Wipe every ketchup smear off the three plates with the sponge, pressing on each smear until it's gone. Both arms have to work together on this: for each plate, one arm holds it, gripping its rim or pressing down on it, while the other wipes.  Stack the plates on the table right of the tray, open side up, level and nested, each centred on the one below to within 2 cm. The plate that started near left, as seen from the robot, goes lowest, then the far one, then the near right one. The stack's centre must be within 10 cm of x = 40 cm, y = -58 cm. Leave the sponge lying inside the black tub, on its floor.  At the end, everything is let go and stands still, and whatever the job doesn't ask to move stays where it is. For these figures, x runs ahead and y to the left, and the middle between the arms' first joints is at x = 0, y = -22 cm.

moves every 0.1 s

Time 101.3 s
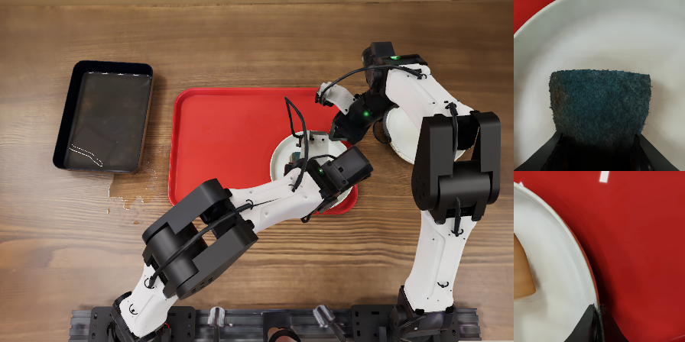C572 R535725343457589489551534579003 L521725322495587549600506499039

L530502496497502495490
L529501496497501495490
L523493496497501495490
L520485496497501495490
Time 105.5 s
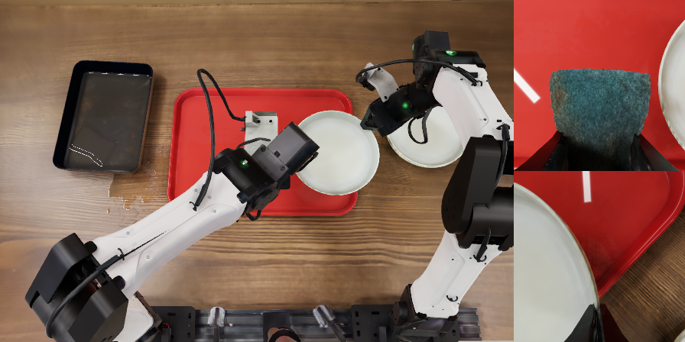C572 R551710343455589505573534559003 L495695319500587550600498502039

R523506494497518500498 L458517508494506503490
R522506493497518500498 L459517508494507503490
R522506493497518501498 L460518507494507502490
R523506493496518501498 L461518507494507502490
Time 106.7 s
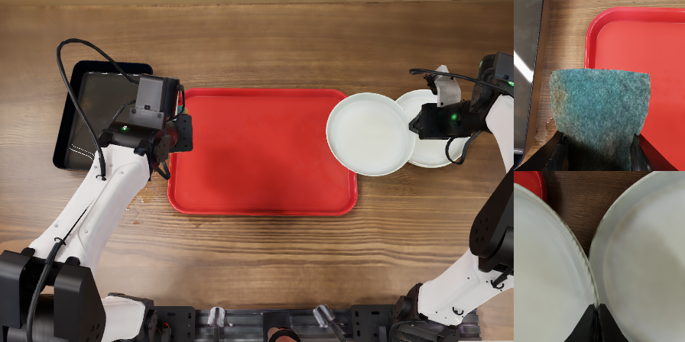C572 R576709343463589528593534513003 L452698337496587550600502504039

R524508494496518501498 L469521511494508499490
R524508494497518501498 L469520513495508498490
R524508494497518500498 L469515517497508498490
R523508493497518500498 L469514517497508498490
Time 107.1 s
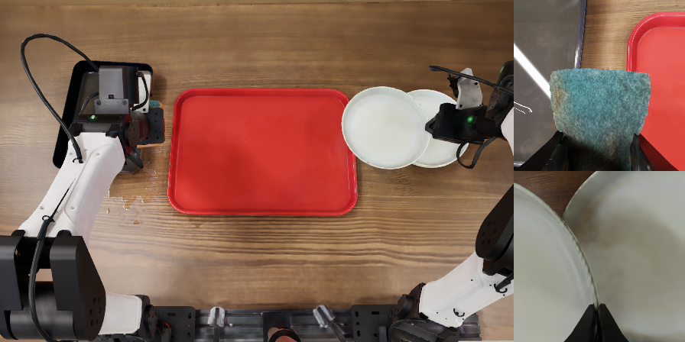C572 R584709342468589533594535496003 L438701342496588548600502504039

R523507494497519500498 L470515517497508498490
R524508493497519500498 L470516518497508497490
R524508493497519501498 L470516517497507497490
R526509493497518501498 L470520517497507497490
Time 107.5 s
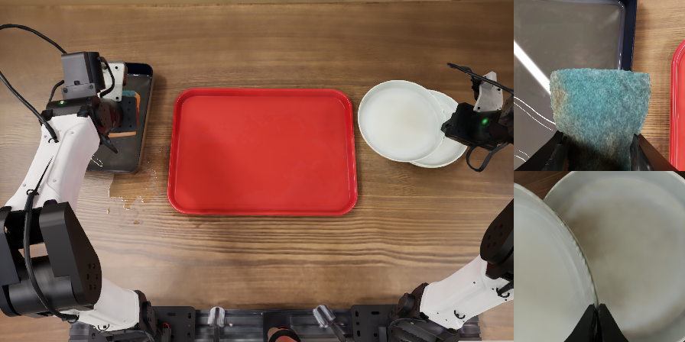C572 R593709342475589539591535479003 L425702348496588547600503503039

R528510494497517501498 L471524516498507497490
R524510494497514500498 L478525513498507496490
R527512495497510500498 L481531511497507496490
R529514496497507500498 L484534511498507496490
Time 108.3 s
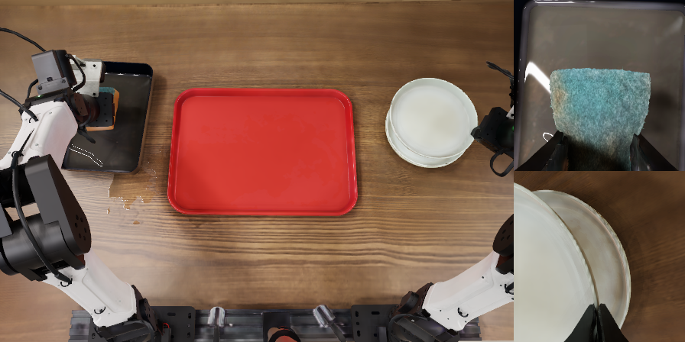C572 R608711340482589541586535462003 L411714356496588547600504501038

R508523500 L502531498497504495490
R505521502 L504530496497504495490
R502520502 L506529494497504495490
R501521501 L507531492496504495490
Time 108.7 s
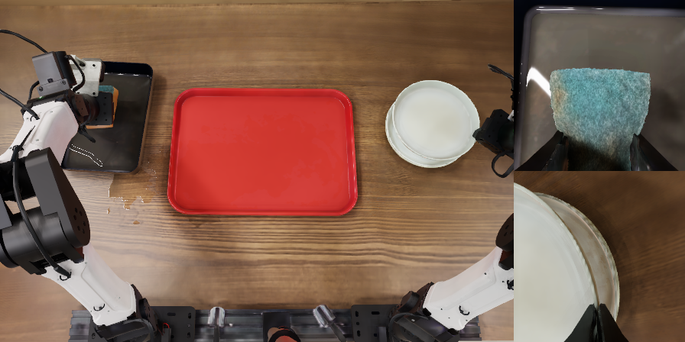C572 R610713340482589542586535463003 L410716358496587550600505500038

R500522499 L508533489494504494490
R499523498498498501498 L508535487494503494490
R498523497497499501498 L508535487494503494490
R497524495496499502498 L508532487494503495490
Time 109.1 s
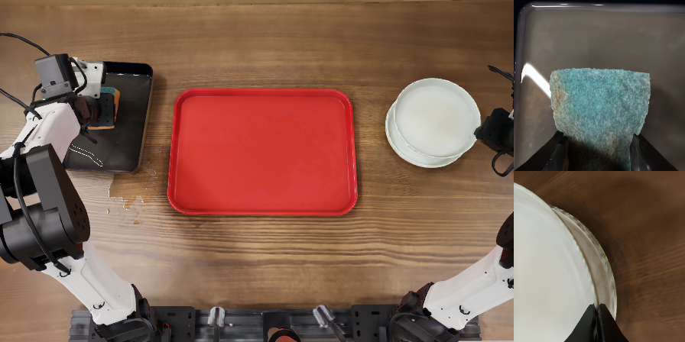C572 R611713342483589543587534463003 L410718358496587550600504500038

R496524494496499503498 L508529487494503495490
R496523494496499503498 L508527487494503495490
R496522494496499502498 L508526487495503495490
R495522494496499502498 L508526487495503495490
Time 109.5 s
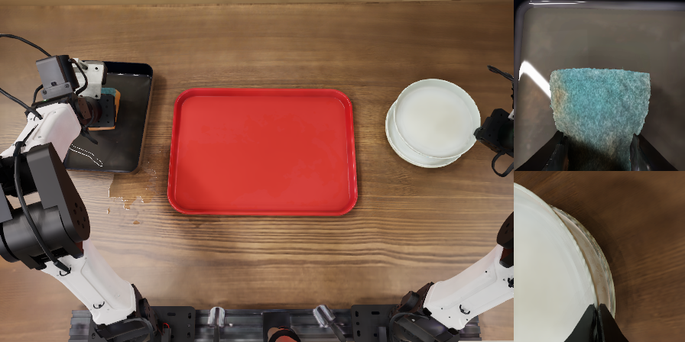C572 R611714342483589543587534463003 L410720358497587550600504500038

R495522494496499502498 L508526487494503495490
R495519494496499502498 L507521489495503495490
R497511496 L505511494497502497490
R499503499 L503504497
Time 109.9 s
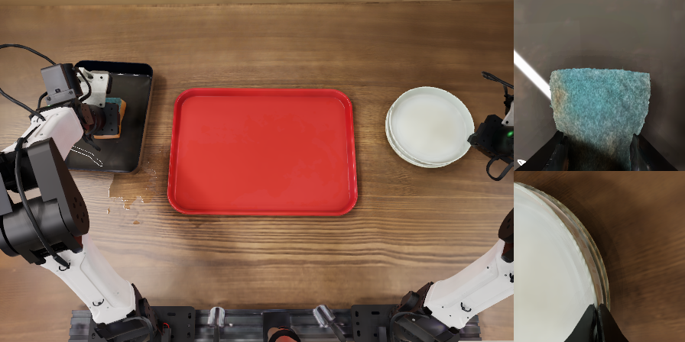C572 R610719340481590540586535462003 L412725355500589546600501498038

L502501498
L501501498
L501501498
hold
hold
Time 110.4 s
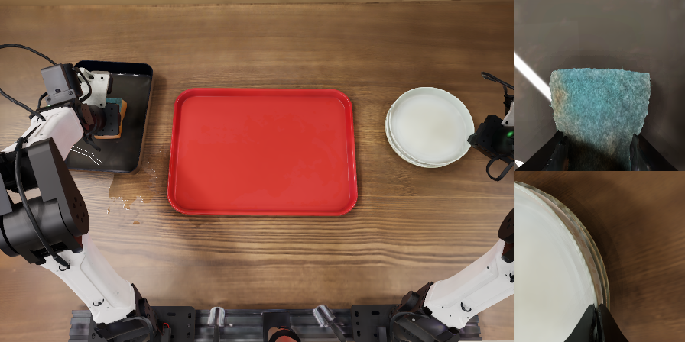C572 R610719340481590540586535463003 L412725355501589546600500497038

R500500500500500500514 L500501499500500500534
R500500500500500500512 L500501499500500500534
R500500500500500500508 L500501499500500500527
hold
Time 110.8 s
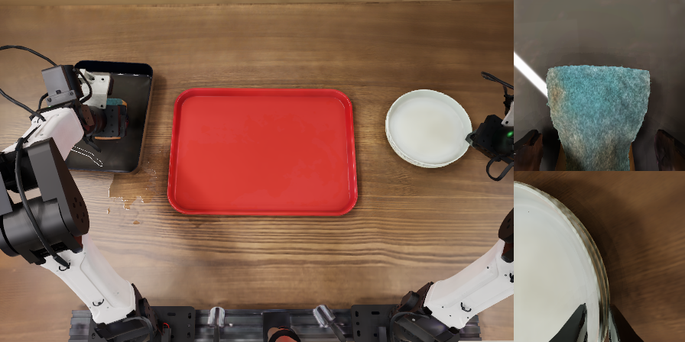C572 R610719340481590540586535463014 L412726355502589545600500497071

L499499501
L499499501
R501498499 L499496501
R501496498 L499493501
R502487495500500500506 L499481501
R504478491500500500506 L499468502
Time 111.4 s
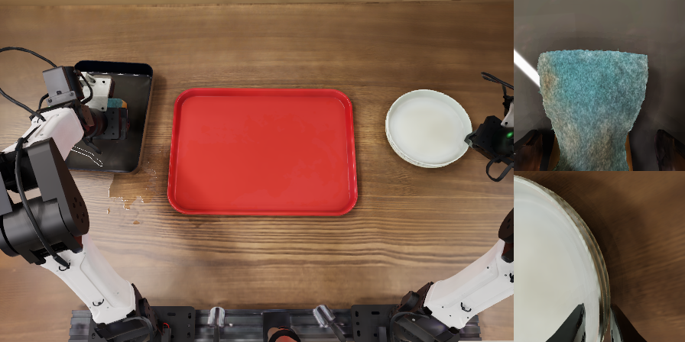C572 R609720338480590538586535462018 L413727352503591541600498497071

R507464486501500499510 L497449506504500501500
R511449487504500497508 L494429511508500503500
R509440487507499496517 L492420510511500503500
R506439487508499495514 L493421506510500503500
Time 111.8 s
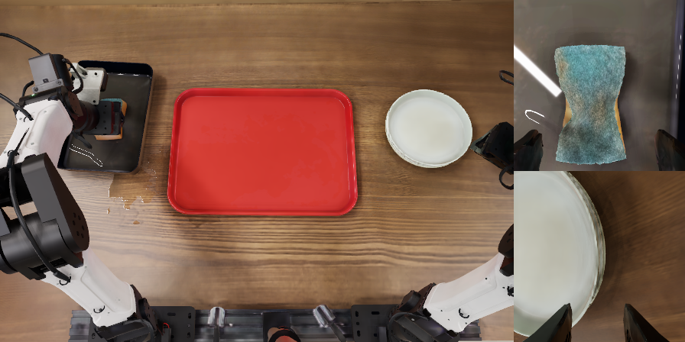C572 R610710330478591535585535460036 L413713349504592539600497497071

R502450489508499496507 L494436504509500503500
R500461492507499496500 L496449505508500503500
R500473497505499497500 L497464506507500503500
R499482499503499499500 L496472507507500502500
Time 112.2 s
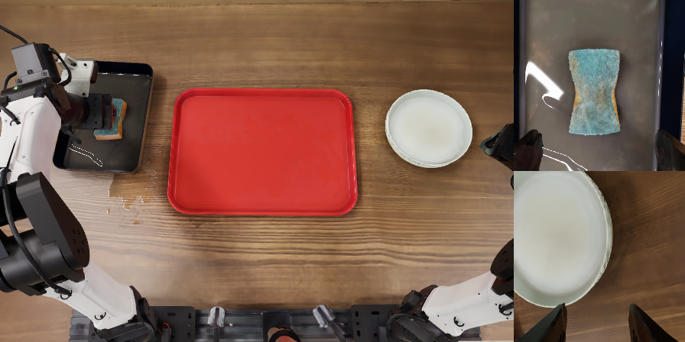C572 R609702327480590538586534462040 L413704348503592540600497497071

R500487500 L496475508507500502500
R501487502503500499500 L496475508507500502500
R502487502503500499500 L497475508507500502500
R502487502503500499500 L497475508506500502500
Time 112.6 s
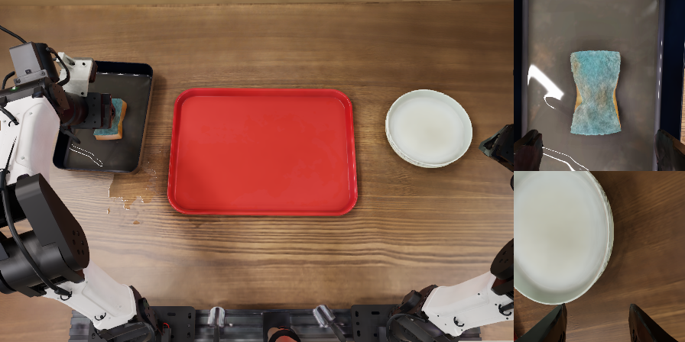C572 R609702327480591537586535462040 L412703348503591541600497497071

R502487503504500499500 L498478507506500502500
R503488504504500498500 L498486505504500502500
R502491503503500498500 L500496502
R502496502
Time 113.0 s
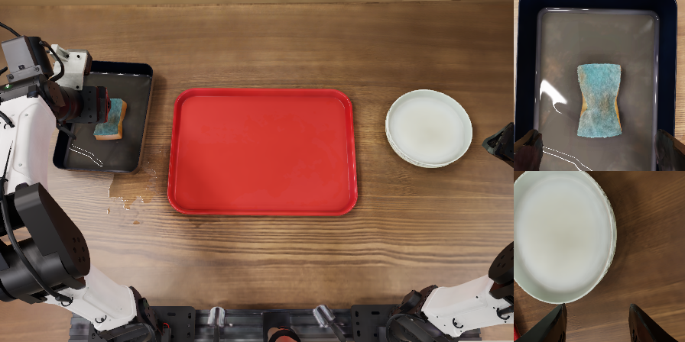C572 R609699327481590540586535463040 L412698350502589546600499497071

hold
hold
hold
hold
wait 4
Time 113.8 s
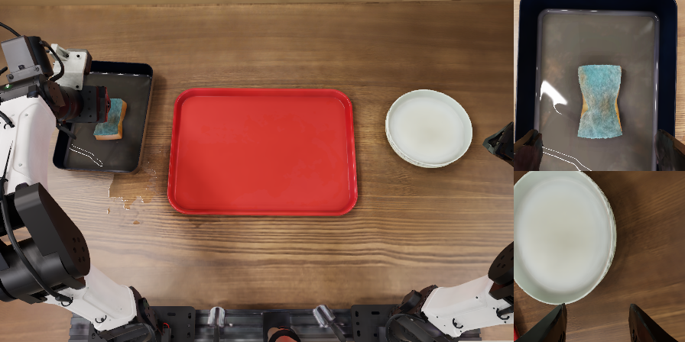C572 R609699327481590540586535463040 L412698350502589546600499497071

hold
hold
hold
hold
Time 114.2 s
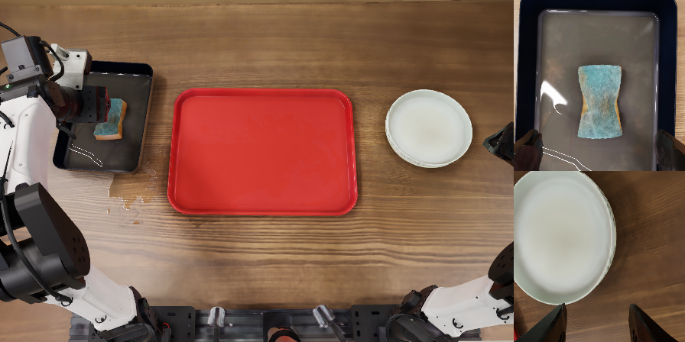C572 R610699327481589540586535463040 L412697350502589546600500497071

hold
hold
hold
hold
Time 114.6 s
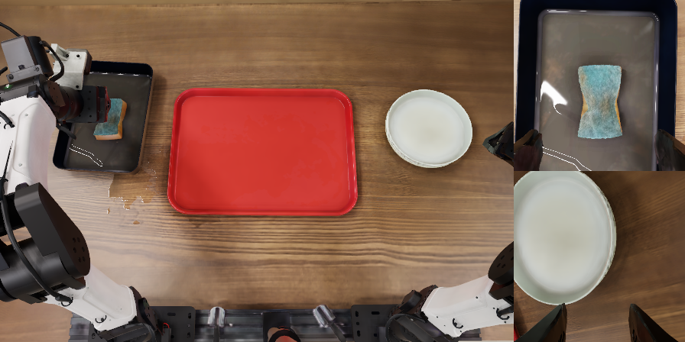C572 R610699327481589540586535463040 L412697350502589546600500497071

done
